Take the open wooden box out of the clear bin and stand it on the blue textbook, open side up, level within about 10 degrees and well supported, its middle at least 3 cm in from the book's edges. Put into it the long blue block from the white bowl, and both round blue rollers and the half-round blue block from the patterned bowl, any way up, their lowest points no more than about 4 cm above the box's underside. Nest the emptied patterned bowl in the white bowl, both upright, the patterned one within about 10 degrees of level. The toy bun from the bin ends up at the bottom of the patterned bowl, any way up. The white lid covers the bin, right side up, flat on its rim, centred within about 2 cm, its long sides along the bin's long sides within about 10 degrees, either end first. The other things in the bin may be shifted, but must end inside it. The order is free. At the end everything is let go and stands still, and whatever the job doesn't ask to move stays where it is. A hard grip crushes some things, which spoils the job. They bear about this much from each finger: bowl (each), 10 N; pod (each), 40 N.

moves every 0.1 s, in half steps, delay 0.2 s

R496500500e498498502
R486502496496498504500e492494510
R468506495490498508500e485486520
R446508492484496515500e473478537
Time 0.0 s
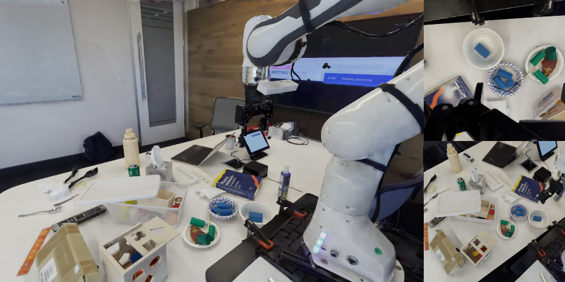C520 R532558422507600502417507444087e605461334

R422510492479494521500e458468553
R400512497473492525500e444462570
R384514502469494529500e431458586
R370518508467494533500e419456601
R358522517467496537500e408460613
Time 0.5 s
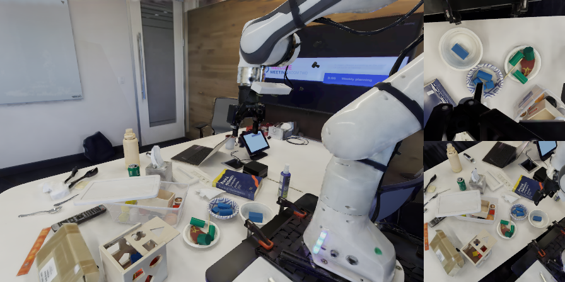C520 R522560419497600491418492443087e601458339

R351528525467500539500e400466623
R345534535467504541500e392474631
R343542547469508541500e384486638
R344552559473512541500e378498640
R350564571477516539500e376510642
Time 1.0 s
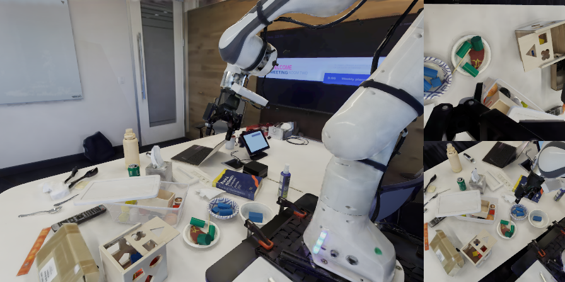C520 R497563419473592471424461448087e586452356

R356578579481520537500e374524640
R367590584483524533500e376538636
R379602590487528528500e378550628
R395614593491530524500e384560622
R409622593495530520500e389570612
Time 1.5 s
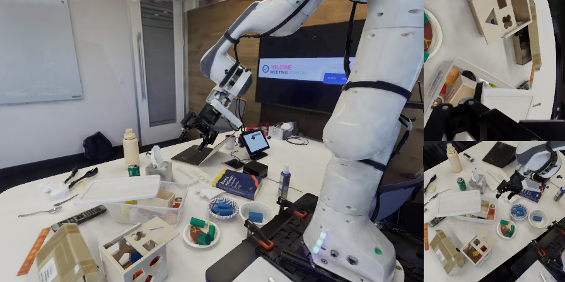C520 R473575429448577463431436466087e567454378

R425628588499530516500e397574599
R439628582500530510500e407578587
R452626576502530506500e416578575
R464618565504526504500e428574564
R474606557506524502500e438568552
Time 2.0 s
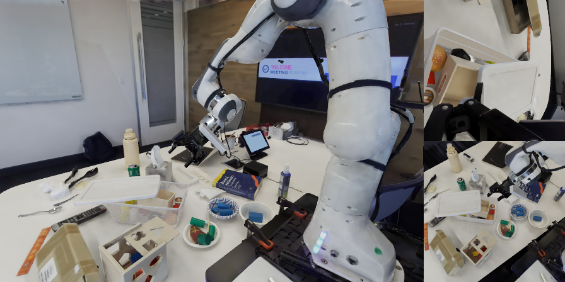C520 R459597442432568471434427484087e549465396

R482590549506520500500e449558540
R487570540506516500500e461546529
R491546532506510498500e473532519
R493524524506506498500e484518509
R495508520506504498500
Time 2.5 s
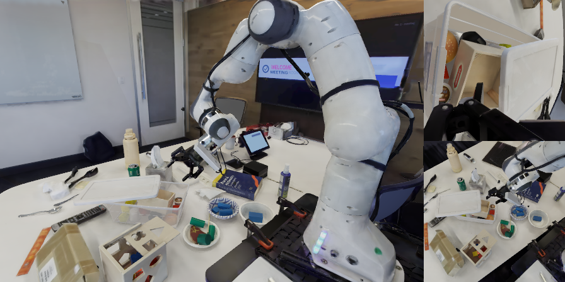C520 R456615449428567480433426493087e540475405

R495500516506504500500
R496498512
R498500510
R500500508
R500500506
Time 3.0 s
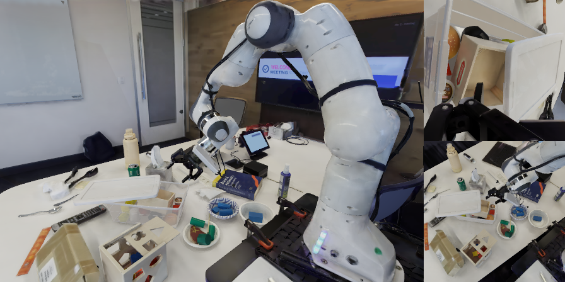C520 R455617451428567482433426494087e538477406

R500500504
hold
hold
hold
hold
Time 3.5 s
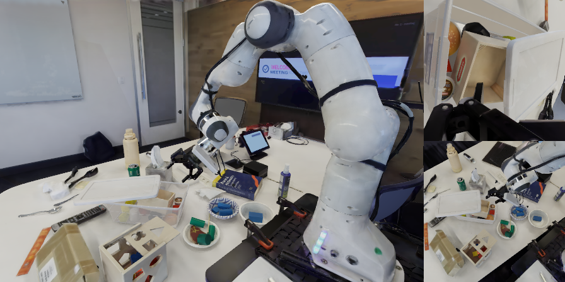C520 R455617451428568484432427493087e538478406

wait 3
R482524497500500502460
R466548493498500506460
R466550493498498506460
R458568491498498506468
R450576492498498508479
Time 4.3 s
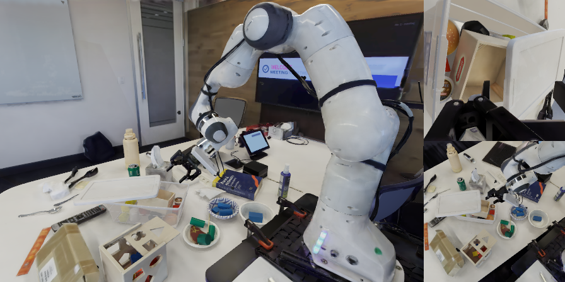C520 R453619451428567485433426493068e537479407

R446572494498500510489
R442564492498500510500
R440554494498500508500
R438536494498498508500
R438524496498498506500
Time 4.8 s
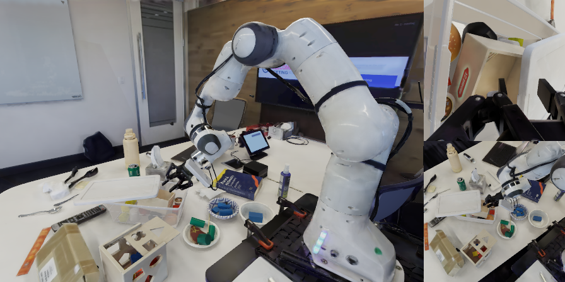C520 R446631449426565485435424493041e530489411

R442514496
R448510496
R464508497
R478508501
R488506502
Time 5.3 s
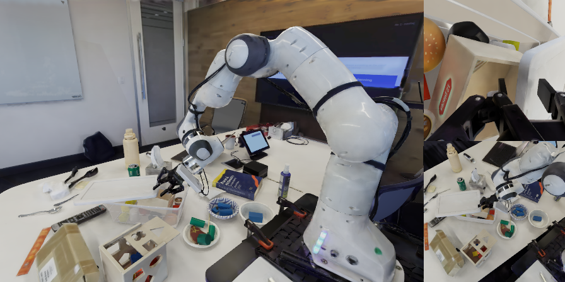C520 R437634448424563484437423491041e526495411

R494504502496504500500
R496502502496504500490
R496502502496504500490
R496502500496504500493
hold
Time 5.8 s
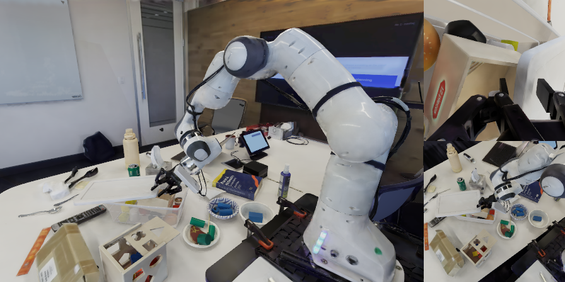C520 R435635448424563484438422491035e525497411

hold
hold
R502500504
hold
hold
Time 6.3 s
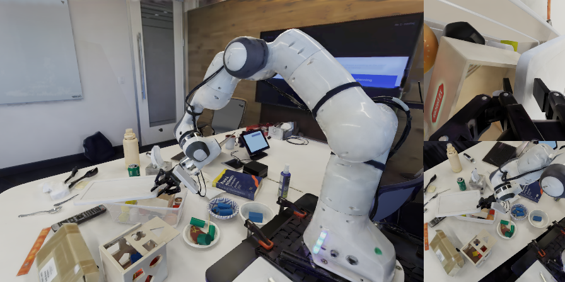C520 R435635448424563484437422493031e525497412

hold
R500488496498498508494
R498478496497498516494
R498464498495500526495
R502454498495500536500
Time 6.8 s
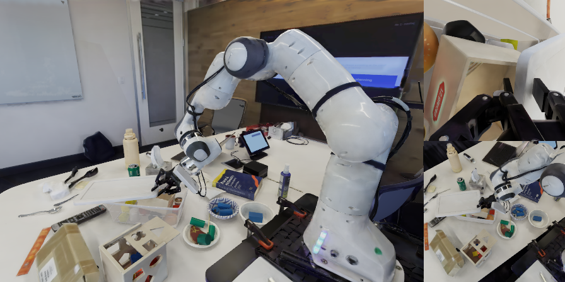C520 R435635448423562484438422494028e526497413

R508448496495500542500
R512444494495498544500
R512456492499498532500
R510470490501498520500
R506482486502498510500
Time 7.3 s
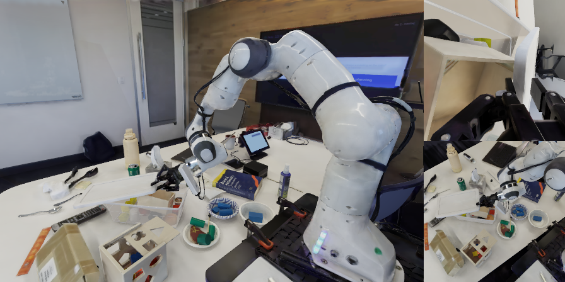C520 R433628449412545483455411499025e530497417

R501486482502496506500
R503488484502496506500
R506488486504498506500
R508490490
R508492494
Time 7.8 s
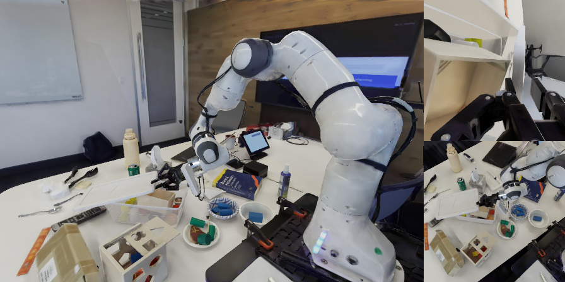C520 R433626449410540482460408499025e532497419

R508492498
R506490502
R504492504
R502494502
hold
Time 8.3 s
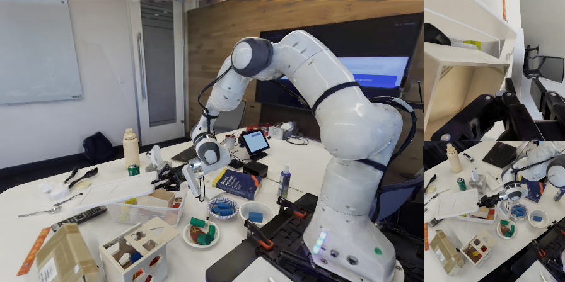C520 R434626448409538483461408498025e532497418

hold
hold
hold
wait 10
R498502502498500498474
R498502502498500498475
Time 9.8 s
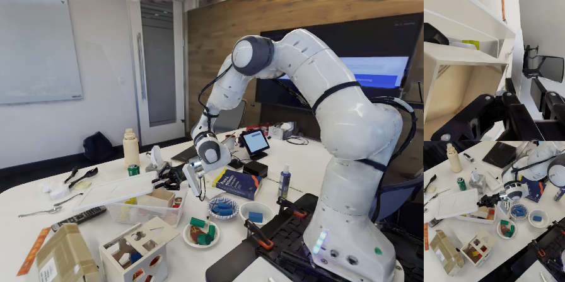C520 R435625448409538483461408498025e532496418

R498502502498500498478
R498502502498500498488
hold
hold
hold
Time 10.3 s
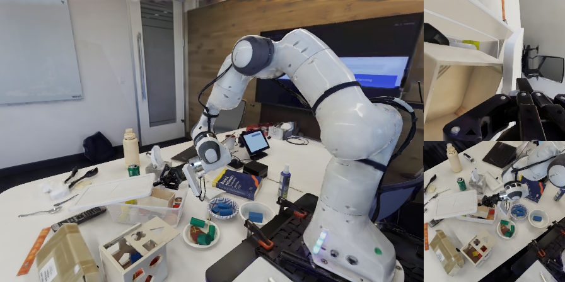C520 R435625448409538483461408498000e532496418

hold
hold
R502504500
R502504500
R502504500
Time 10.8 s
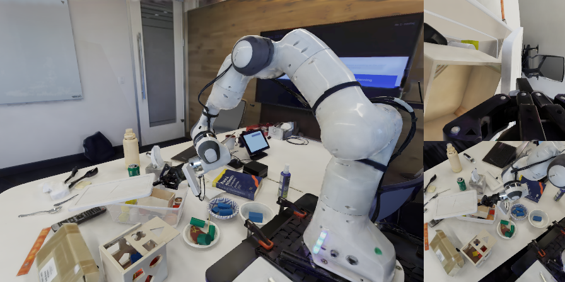C520 R434625448409538483461408499000e532496418

hold
hold
hold
hold
R502510502500500502540
R502516506500500502540
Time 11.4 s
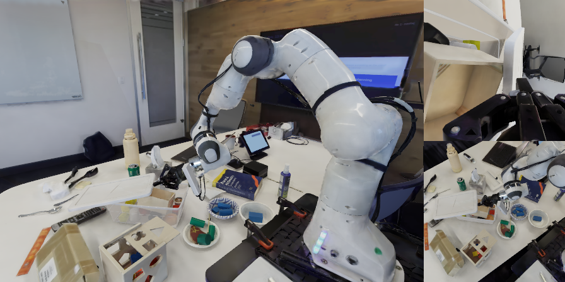C520 R434625448410539482461408498000e532496418

R502524510502500504537
R502526512502500504527
R492522510502500506517
R482518507502500506507
R472510501502500506500
